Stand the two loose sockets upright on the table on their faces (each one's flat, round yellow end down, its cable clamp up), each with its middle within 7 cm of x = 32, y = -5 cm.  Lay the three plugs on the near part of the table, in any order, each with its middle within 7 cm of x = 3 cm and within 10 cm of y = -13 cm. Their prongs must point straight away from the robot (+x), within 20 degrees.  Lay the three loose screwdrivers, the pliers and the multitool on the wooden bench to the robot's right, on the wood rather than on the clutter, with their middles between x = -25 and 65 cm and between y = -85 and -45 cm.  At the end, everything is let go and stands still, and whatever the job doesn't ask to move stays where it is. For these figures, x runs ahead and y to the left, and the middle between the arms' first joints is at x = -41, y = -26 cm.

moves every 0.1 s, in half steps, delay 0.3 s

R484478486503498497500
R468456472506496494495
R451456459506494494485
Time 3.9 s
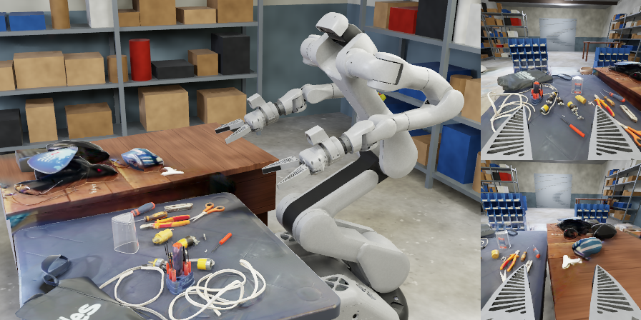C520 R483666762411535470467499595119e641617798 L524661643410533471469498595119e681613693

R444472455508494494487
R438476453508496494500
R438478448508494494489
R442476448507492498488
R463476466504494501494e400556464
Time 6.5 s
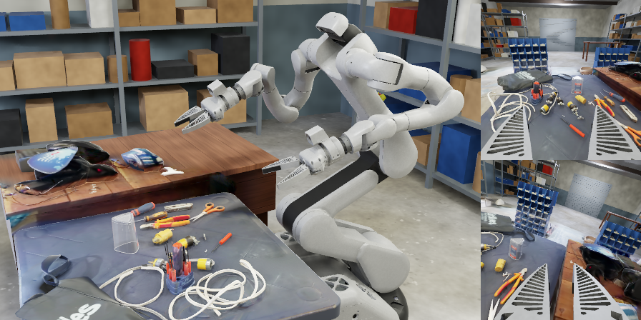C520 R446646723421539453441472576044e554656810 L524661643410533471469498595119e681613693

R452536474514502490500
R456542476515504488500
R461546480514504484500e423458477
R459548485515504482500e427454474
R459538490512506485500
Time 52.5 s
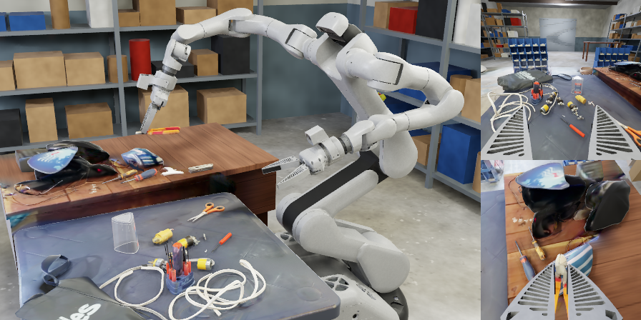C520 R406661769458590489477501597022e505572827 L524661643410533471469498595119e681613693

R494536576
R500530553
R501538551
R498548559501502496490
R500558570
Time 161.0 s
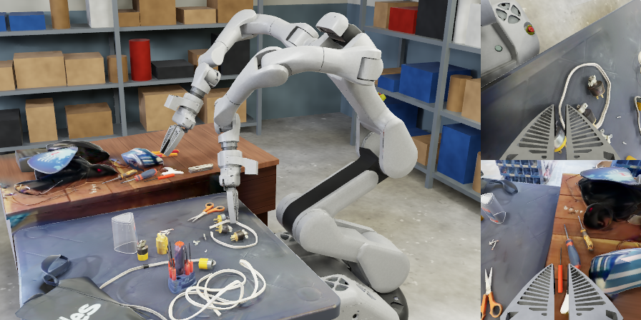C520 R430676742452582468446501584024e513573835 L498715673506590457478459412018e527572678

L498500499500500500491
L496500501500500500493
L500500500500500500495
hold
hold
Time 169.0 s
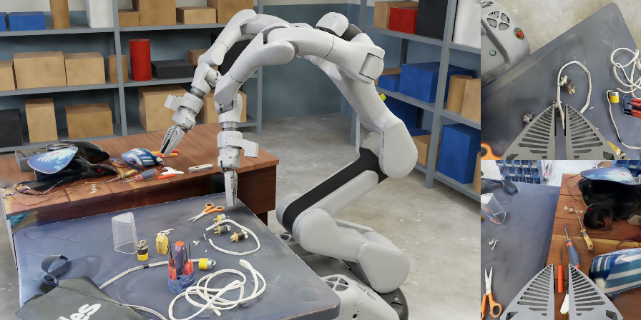C520 R430676742452582468446501584024e513573835 L496695666502591458473460412017e531554671

L501514496
L503514497
L501514496
L501514496500498500500
L499510497
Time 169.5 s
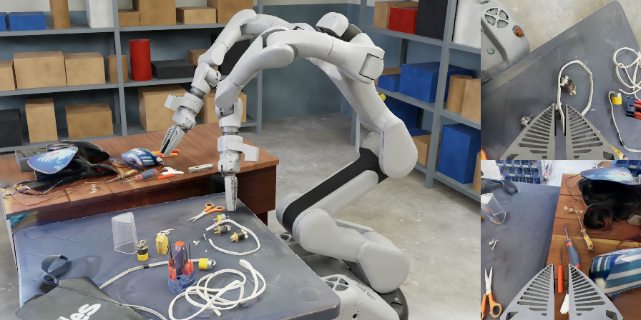C520 R430676742452582468446501584024e513573835 L496699665502591458474459412017e531556671

L498504499
hold
hold
L498516493500496500500
L498530487498492499500
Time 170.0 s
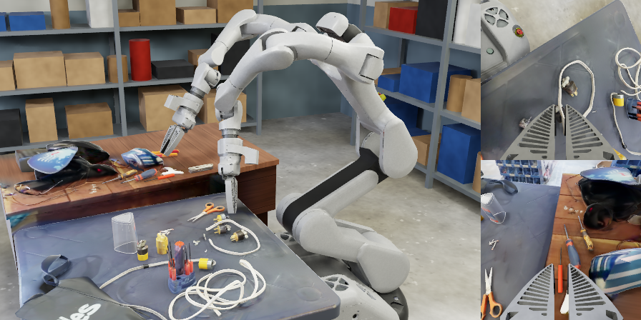C520 R430676742452582468446501584024e513573835 L496701664502591458475460412017e530558670

L500532487500494500500
L501528490
L501524490
L501520490
L500514494
L499510496
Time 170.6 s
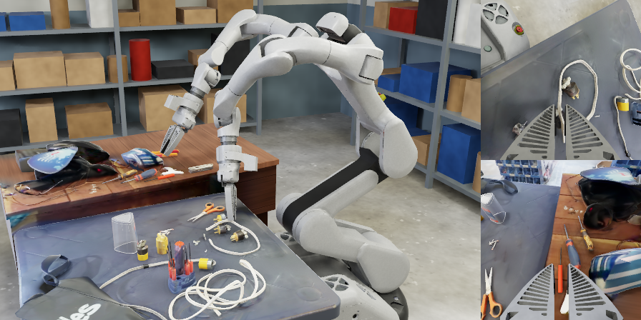C520 R430676742452582468446501584024e513573835 L496706661504591458477460411017e529562670

L499506497500498500493
L499504497500498500493
L501502498500500500492
L502500501500500500494
L502500501498500499495
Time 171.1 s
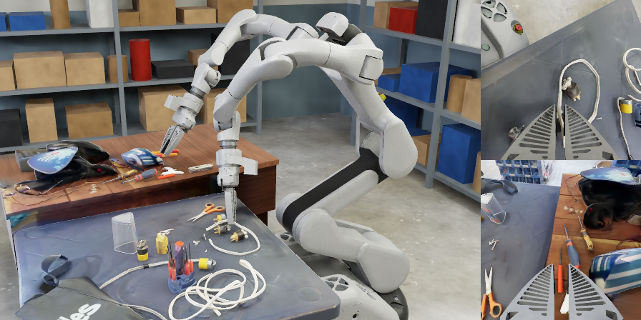C520 R430676742452582468446501584024e513573835 L496709660504591458478460411011e529564670

hold
hold
L504492499500500500514
L504484501500500500496
L501472503500500500495
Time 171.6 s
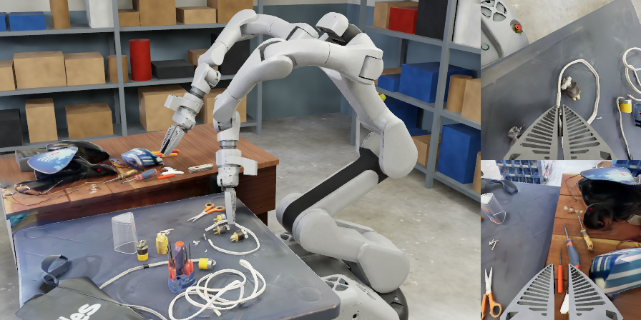C520 R430676742452582468446501584024e513573835 L495709660504590457478459411005e529564670

L502464505
L502452501
L500500500
L500500500
L501496503
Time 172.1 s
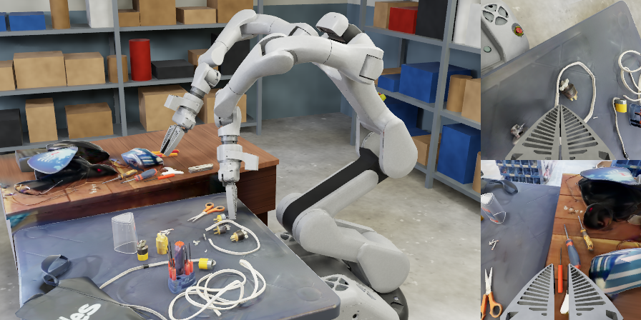C520 R430676742452582468446501584024e513573835 L497704661504590458478459411000e529561669

L499492502
hold
hold
hold
hold
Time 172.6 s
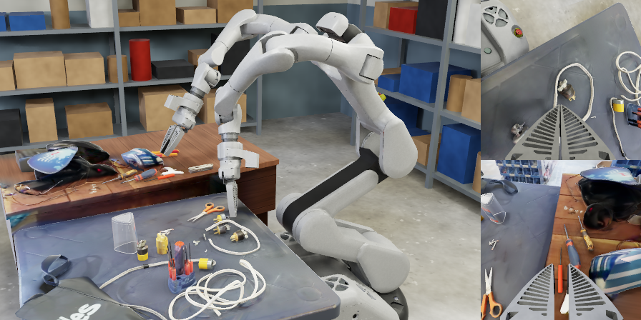C520 R430676742452582468446501584024e513573835 L497703661504590457477459411000e530559668

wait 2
L499502502513496494528
L499504502526490486528
L499504491531488484518
L501506490529488483500
L503506491516494491500
L505506493
L504504499
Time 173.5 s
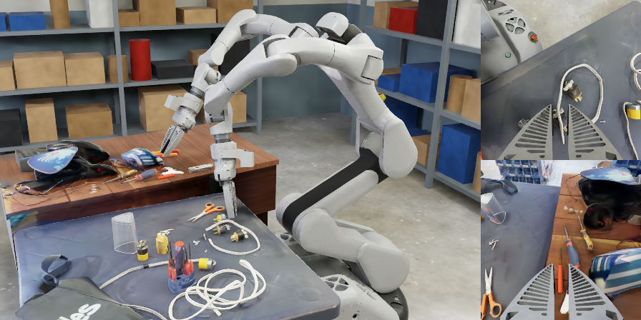C520 R430676742452582468446501584024e513573835 L496703662514596475481478404027e530561662

L501502498
hold
hold
hold
hold
hold
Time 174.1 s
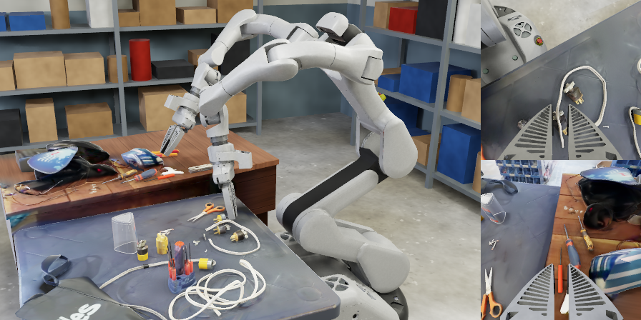C520 R430676742452582468446501584024e513573835 L497703661517596479482482403027e530564659

L501516496501502498500
L503530492501504498500
L507532492501504498494
L508528494500502500494
L506522496
L505520498
L504514495
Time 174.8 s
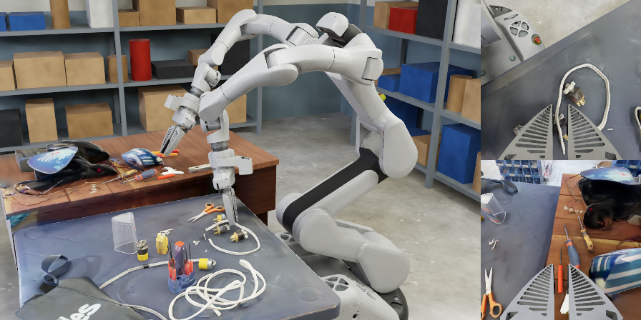C520 R430676742452582468446501584024e513573835 L497709660517596479479483404023e529567659

L502508494
L499504496500498500493
L499502496500498500493
L499500497500500500490
L499500497500500500492
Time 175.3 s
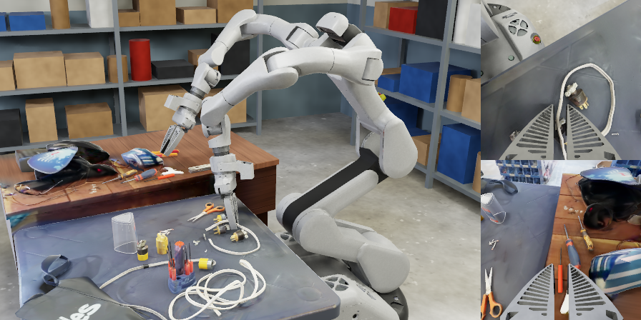C520 R430676742452582468446501584024e513573835 L498712659517596479479483404019e529569658

L499500497498500499494
L501500498498500499495
hold
hold
L503492499501500498514
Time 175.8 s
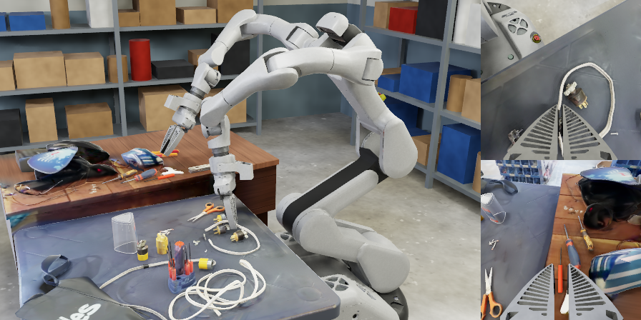C520 R430676742452582468446501584024e513573835 L498712659516596479479483404005e529569658

L503484499501500498496
L496476499500500500495
L495472496499500502496
L496468494
L494464492
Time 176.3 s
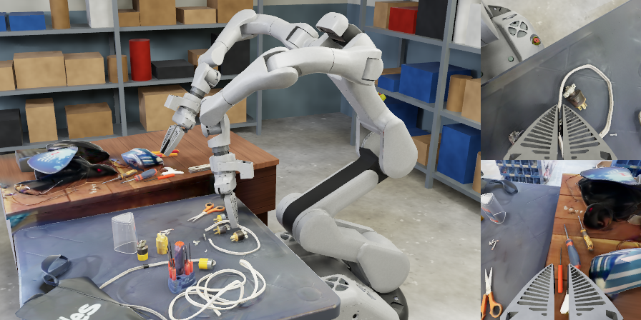C520 R430676742452582468446501584024e513573835 L498711659517596479479483404005e529568658

L494458487500500500514
L495454485500500500496
L494470492502498501495
L496488499
L499496504
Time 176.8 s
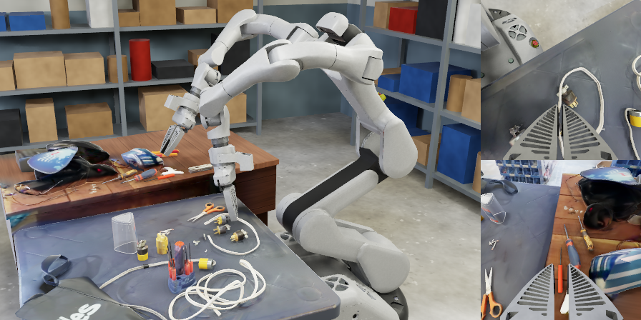C520 R430676742452582468446501584024e513573835 L498703656517596479479482404005e531563657

L500500500
hold
hold
hold
hold
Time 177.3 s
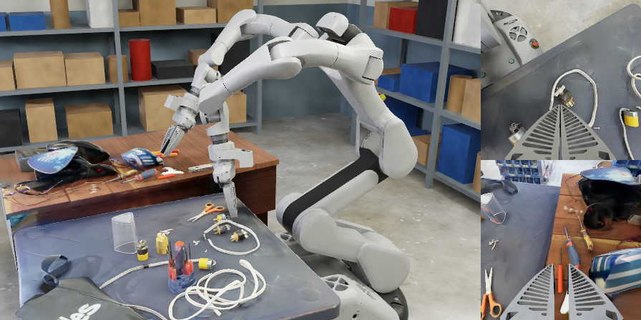C520 R430676742452582468446501584024e513573835 L498700655517596479480483404000e532561656

L494504511495500502528
L494508517492498504528
L495508520493498502518
L495508513
L494510511
L497512508
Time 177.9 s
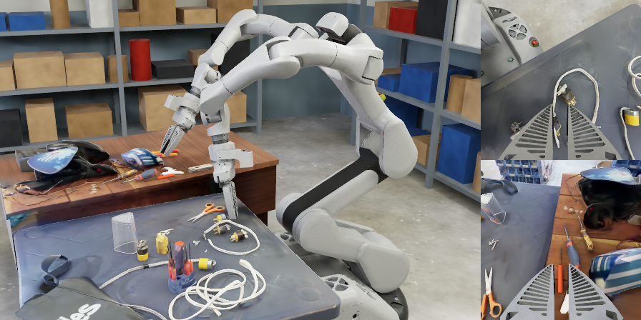C520 R430676742452582468446501584024e513573835 L498701657517596477481480404026e531561658

L497512508
L497510509
L497508508
L498506506
L499502504
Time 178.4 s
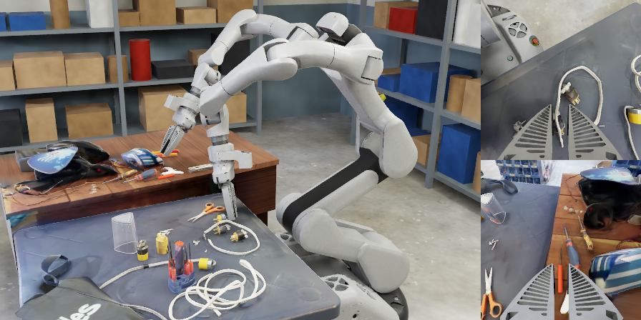C520 R430676742452582468446501584024e513573835 L497703659516596475480479404027e530563661

hold
hold
hold
hold
hold
hold
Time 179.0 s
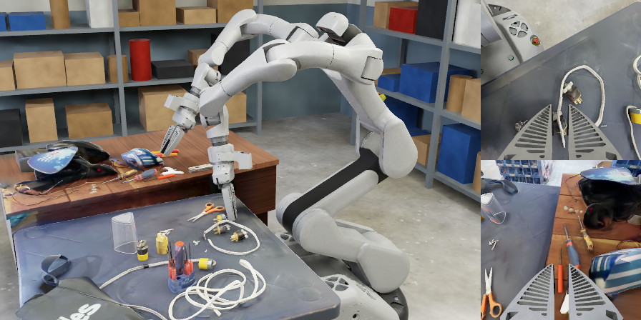C520 R430676742452582468446501584024e513573835 L497704660517596475481479404027e529565662

L500512494496498499496
L501522490491498495500
L505526491493500495495
L510526497
L508520494
L504514495
L503512492
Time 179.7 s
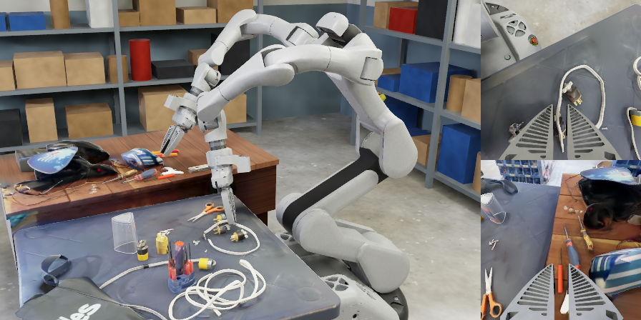C520 R430676742452582468446501584024e513573835 L497708659518594472482475405022e528569665

L503512492
L503514492
L502512494
L500510494500500500495
L500508494500500500495
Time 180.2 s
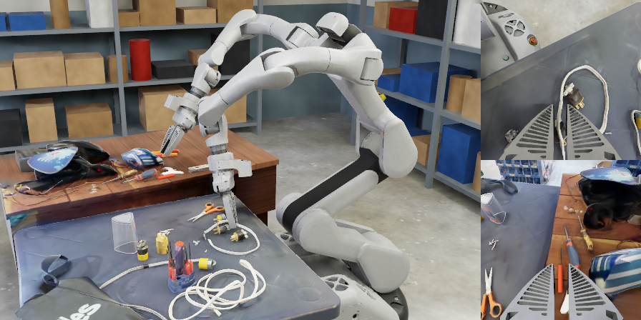C520 R430676742452582468446501584024e513573835 L498711658519594472481475405021e528571665

L502506494500500500495
L501502496500500500495
L501502496500502500495
hold
hold
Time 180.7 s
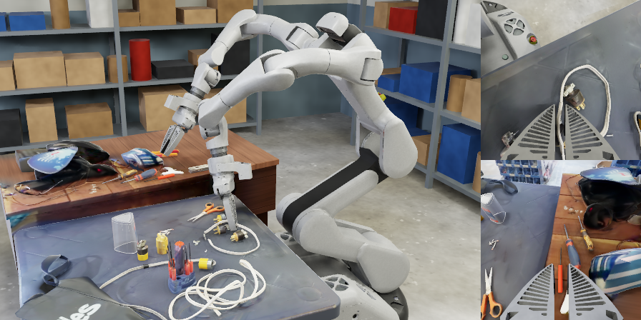C520 R430676742452582468446501584024e513573835 L498713658519594472482476405013e528572665

hold
hold
hold
hold
hold
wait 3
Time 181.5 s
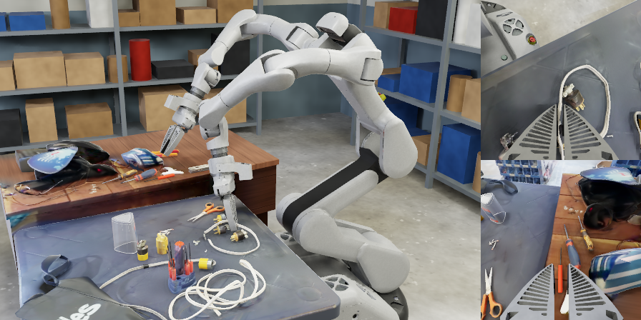C520 R430676742452582468446501584024e513573835 L498713657518594472481475405010e528572664

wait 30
L500500500500498500495
L500500500500498500495
L500500500500500500495
L500500500500500500495
L500500500500500500495
L500500500500500500508
hold
hold
hold
L500496500
L500492500
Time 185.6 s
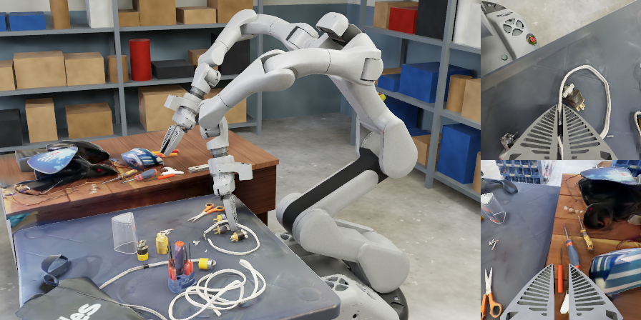C520 R430676742452582468446501584024e513573835 L498713657519594472481476405006e528572664

L500488500
L502486501
L502484501
L502484501
L504490501
L506496502
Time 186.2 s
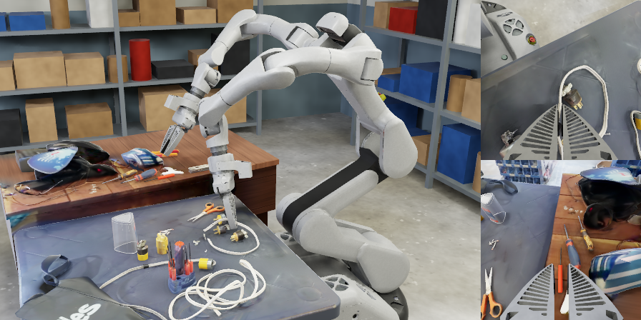C520 R430676742452582468446501584024e513573835 L498711657518594472481475405006e528571664

L506498502
L503498503
hold
hold
hold
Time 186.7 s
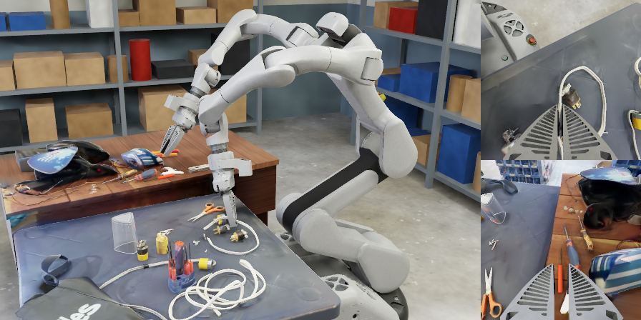C520 R430676742452582468446501584024e513573835 L498709657518594472481475405006e528569664

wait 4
L501494498
L501490498
L501486498
L499484496
L500482494
L500480494
L498480493
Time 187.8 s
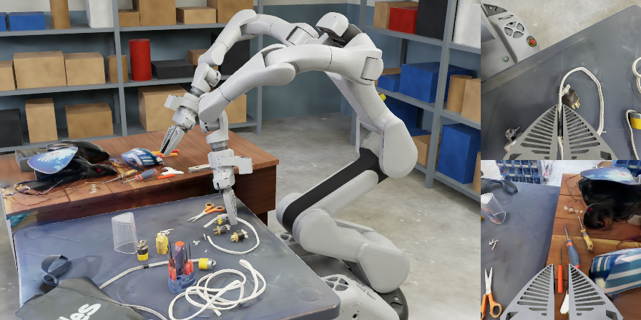C520 R430676742452582468446501584024e513573835 L498707657518594472481476405006e529568663

L499480491
L499480491
L499482491
L499490496
L501496498
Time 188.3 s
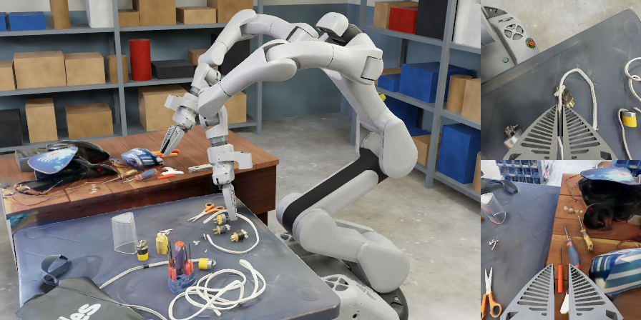C520 R430676742452582468446501584024e513573835 L498702656518594472481476405006e529564662

hold
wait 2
L500490494496500499500
L498478489494500500500
L493468483489498502500
L494464481488498504500
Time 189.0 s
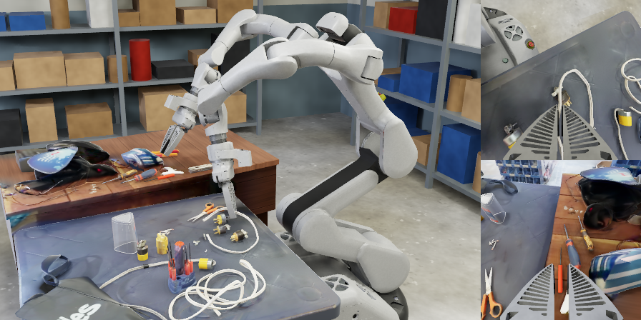C520 R430676742452582468446501584024e513573835 L498700655519594472481475405006e530562662

L490456481487500506500
L490450480486500504500
L489442483490502505500
L488438487494504504500
L486432486497508503500
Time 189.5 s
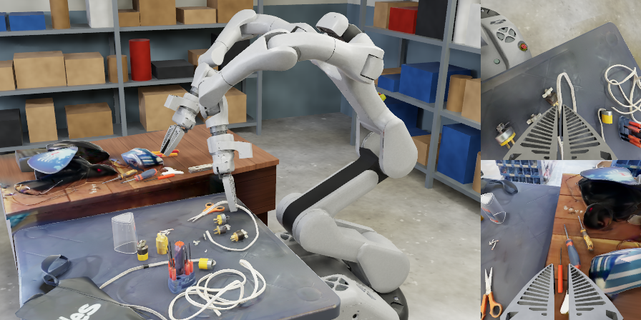C520 R430676742452582468446501584024e513573835 L497691651518591463482466407006e531556665

L486428486499510502500
L480428478499512502500
L475428474499514502500
L469438468499514504500
L465448462499512504500
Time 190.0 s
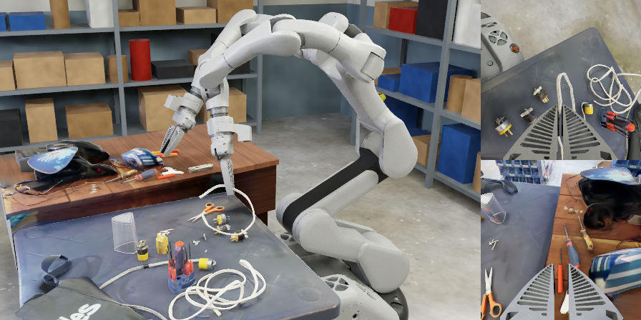C520 R430676742452582468446501584024e513573835 L495675648514590459477463410006e535547665

L460454456499512502500
L458456451499514502500
L459470447500514500500
L454472450497516501500
L463476468497512501500
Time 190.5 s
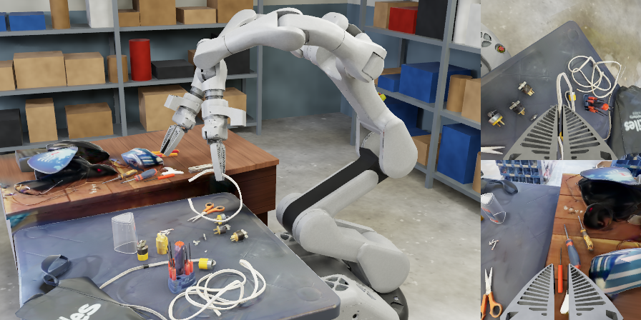C520 R430676742452582468446501584024e513573835 L486661639506590457466462414006e538542662

L465480468497510501500e504492514
L457484455497514503500e501498496
L450488448499516504500
L447492451499518502500
L472502471500510500500
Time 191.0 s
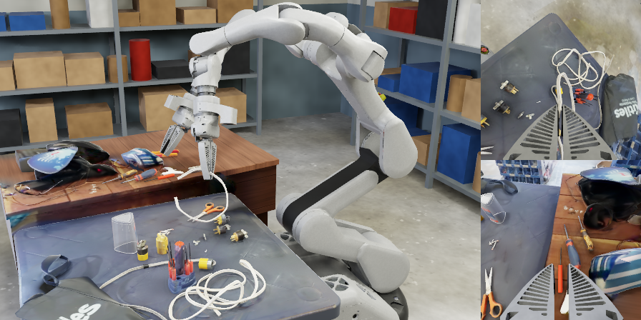C520 R430676742452582468446501584024e513573835 L477656628501590455457460419006e539539666

L473508475500510500500e495502520
L458504457499514502500e493504525
L437496456497520503500
L438498453497520503500
L463504472499512502500
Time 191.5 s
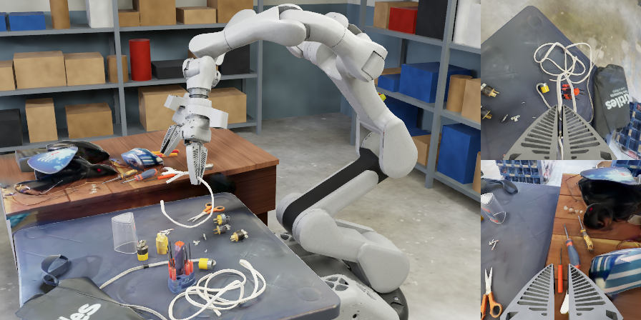C520 R430676742452582468446501584024e513573835 L468655617496589455448459425006e538540665

L466510471499512502500
L456512457497516501500
L452520451497516501500
L451528453496516501500
L470522472497512501500
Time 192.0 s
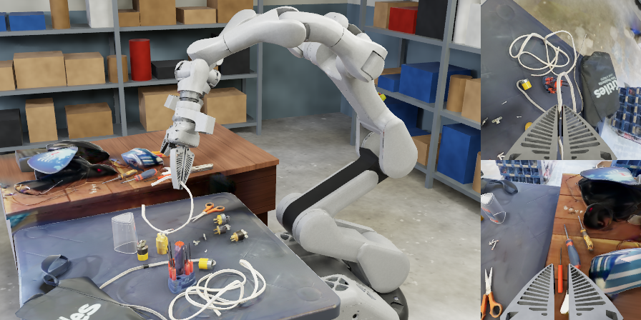C520 R430676742452582468446501584024e513573835 L456655607488588454439457434006e537543665

L471526475498512499500
L462532459496514501500
L473526474497510501500
L478534479498510499500
L470542466496514501500
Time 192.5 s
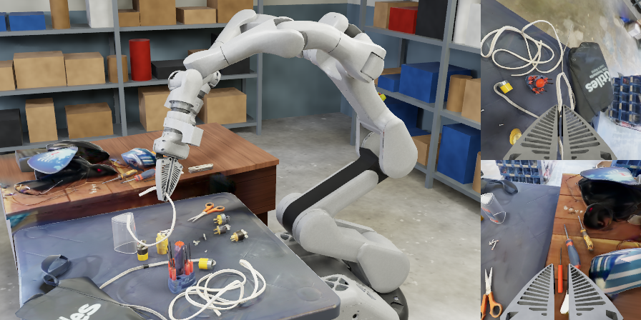C520 R430676742452582468446501584024e513573835 L446660597481586453432454442006e534551663

L471560468496514499500e489554477
L474568472496514501500
L494552481498506499500
L495544485498506499500
L487546483496510499500
